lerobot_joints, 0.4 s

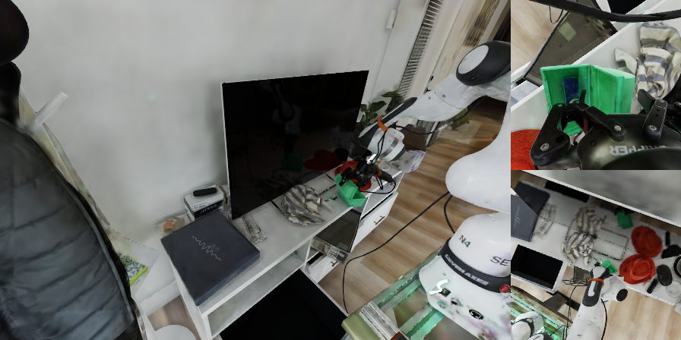R joints -59 43 28 -119 18 150 -31, 505 -201 593, 16 45 -88, 31 82 48, 86. Camera -28 632 1222, 75 -41 -52, -47 -88 2
{"j1.pos": -58.6, "j2.pos": 42.8, "j3.pos": 28.4, "j4.pos": -119.4, "j5.pos": 18.4, "j6.pos": 150.4, "j7.pos": -31.5, "grip.pos": 99}

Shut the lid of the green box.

{"j1.pos": -46.0, "j2.pos": 38.8, "j3.pos": 17.5, "j4.pos": -120.7, "j5.pos": 11.3, "j6.pos": 156.5, "j7.pos": -21.2, "grip.pos": 100}
